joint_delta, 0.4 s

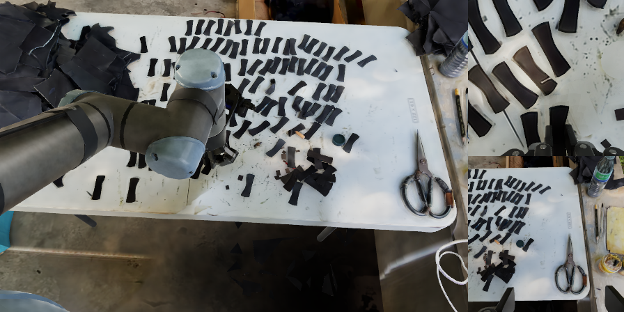R joints -71 -54 -112 -76 81 17, 380 -358 413, 49 0 -87, 0 -100 0, 88. L joints -101 -108 -114 -50 90 13, 477 75 34, -4 0 -100, -42 -91 1, 16. Camera 147 1 753, 43 3 -90, 6 -100 0

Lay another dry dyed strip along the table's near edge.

L661576402521506525484
